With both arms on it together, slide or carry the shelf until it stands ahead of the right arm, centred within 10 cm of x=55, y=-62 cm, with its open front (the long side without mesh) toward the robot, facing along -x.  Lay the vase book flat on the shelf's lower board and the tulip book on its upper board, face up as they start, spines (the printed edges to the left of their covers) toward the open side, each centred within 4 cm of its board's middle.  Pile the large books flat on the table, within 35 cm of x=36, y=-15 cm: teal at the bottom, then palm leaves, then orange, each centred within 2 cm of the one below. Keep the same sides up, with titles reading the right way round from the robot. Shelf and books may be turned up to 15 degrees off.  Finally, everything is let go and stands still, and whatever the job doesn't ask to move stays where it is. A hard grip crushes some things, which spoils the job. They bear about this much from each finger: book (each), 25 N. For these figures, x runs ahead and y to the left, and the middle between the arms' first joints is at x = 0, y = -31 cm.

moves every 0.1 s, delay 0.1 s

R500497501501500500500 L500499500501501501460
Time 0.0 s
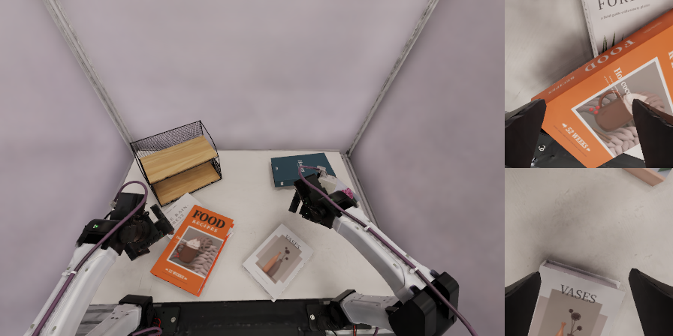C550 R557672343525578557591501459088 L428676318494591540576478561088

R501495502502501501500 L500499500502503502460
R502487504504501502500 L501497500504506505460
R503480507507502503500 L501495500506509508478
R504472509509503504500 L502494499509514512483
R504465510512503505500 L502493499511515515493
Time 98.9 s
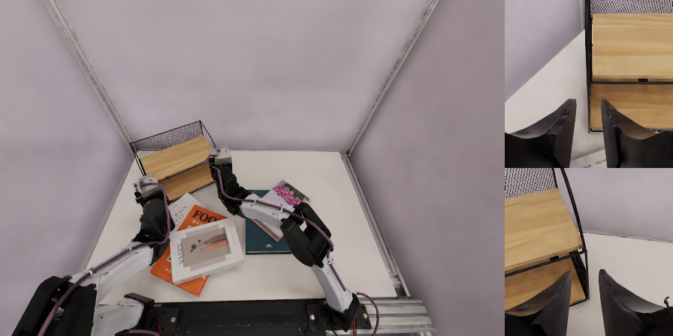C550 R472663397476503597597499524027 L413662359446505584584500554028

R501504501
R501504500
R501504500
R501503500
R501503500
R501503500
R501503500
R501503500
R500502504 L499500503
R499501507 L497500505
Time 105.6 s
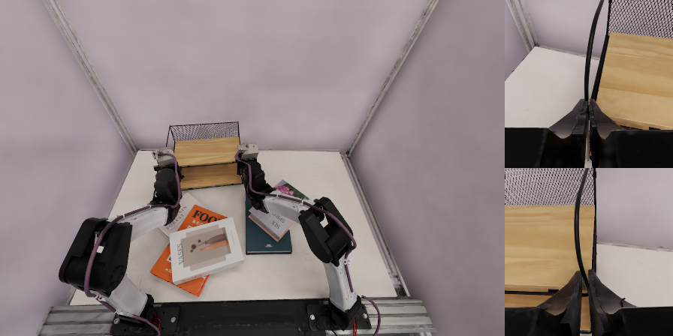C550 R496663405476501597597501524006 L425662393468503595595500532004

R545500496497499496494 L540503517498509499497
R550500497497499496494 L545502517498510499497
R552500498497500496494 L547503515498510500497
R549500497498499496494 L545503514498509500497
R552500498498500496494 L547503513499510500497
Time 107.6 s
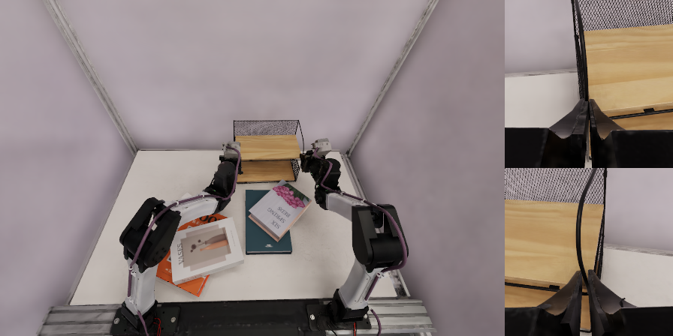C550 R562663410475501597597501525006 L491662404510503599599499490004

R551500490497500497494 L549503504499511501497
R548500490497500497494 L548503504499511501497
R550500490497500497494 L549502504499511501497
R551500491497500497494 L549502503499511502497
R547500492497499497494 L548503502499510502497
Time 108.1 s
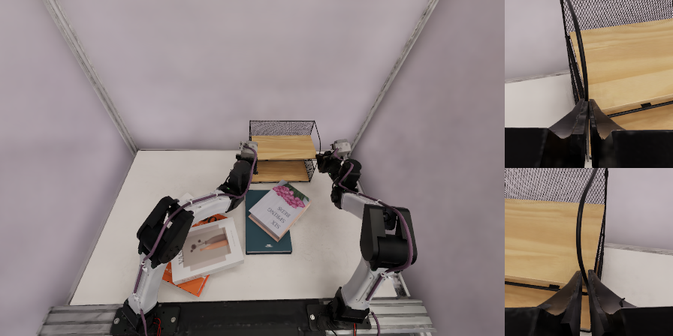C550 R579663409476501597597501524006 L508662405521503598598499479004

R549500493497499497494 L549503502499511502497
R549500495497499497494 L549503501499511502497
R546500497498498497494 L547503501499510502497
R547500497498498497494 L547503499499510502497
R545499497498498497494 L545503498499510502497
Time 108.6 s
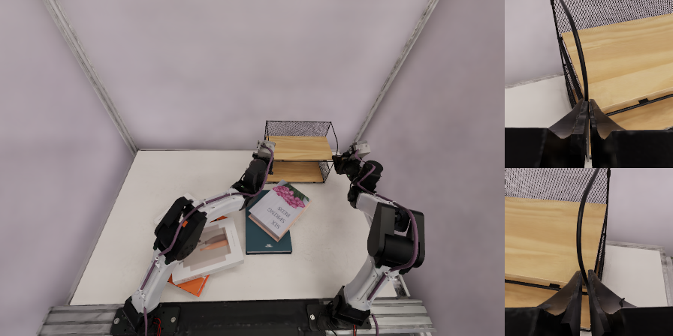C550 R596663408476502597597501524006 L525662405532503595595498468004

R542500496498499497494 L542503498499510502497
R533500496498499498494 L532503499499508502497
R528500496498499498494 L528503498499507502497
R524500497498499498495 L524503497499507502497
R523500498497500498495 L523503497499506502497
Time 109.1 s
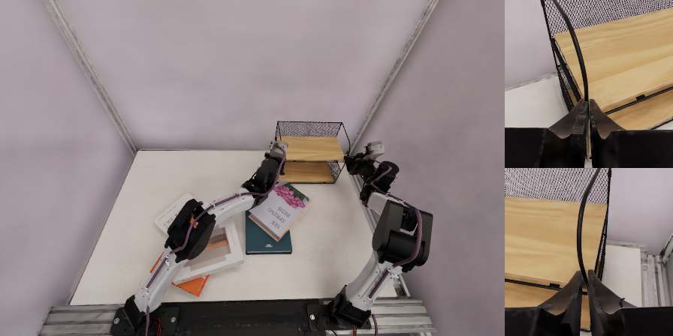C550 R607663408475502597597500525006 L536662405538503592592498462004

R522500497497500498495 L521503498499506502497
R521500497497500498495 L519503498500505502497
R519500497498500498495 L517503498500505502497
R518500497498500498495 L516503498500505502497
R519500497498501498495 L516503498500505502497
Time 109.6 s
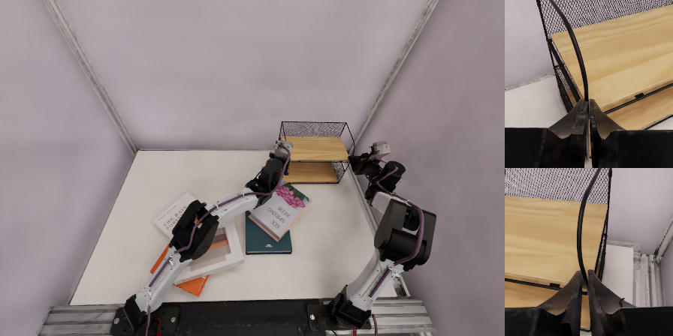C550 R611663408474502597597500526006 L540662404541504591591498459004

R519500498498501498495 L516503498500505502497
R516499498498501498495 L514503498500505502497
R514500498498501498495 L511503499500504502497
R512500498498501498495 L509503499500504502497
R512500498498501498495 L509503499500504502497
